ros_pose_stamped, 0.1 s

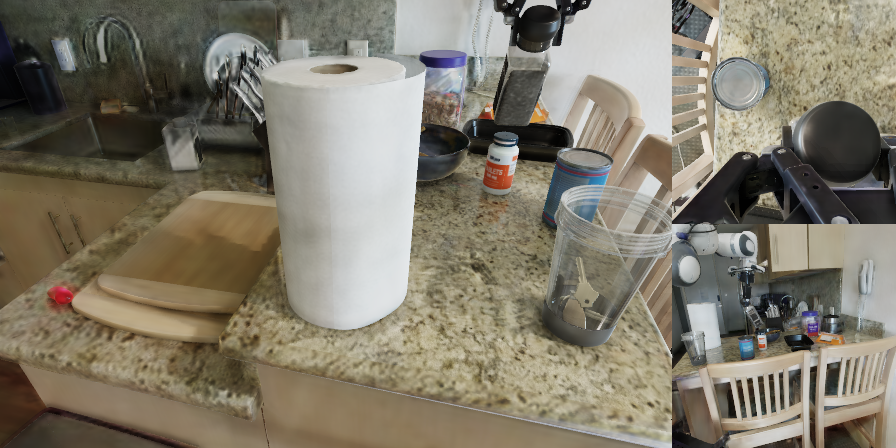R 605 -15 272, -12 12 -99, 74 68 -1, 53. Camera 258 589 369, 69 -50 -53, -60 -80 -3
pose: {position: {x: 0.6049, y: -0.0146, z: 0.2717}, orientation: {x: -0.401, y: -0.912, z: -0.031, w: 0.080}}
gripper: {position: 0.0531}

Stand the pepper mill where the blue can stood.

pose: {position: {x: 0.6424, y: 0.0389, z: 0.2323}, orientation: {x: -0.545, y: -0.805, z: -0.129, w: 0.197}}
gripper: {position: 0.0125}
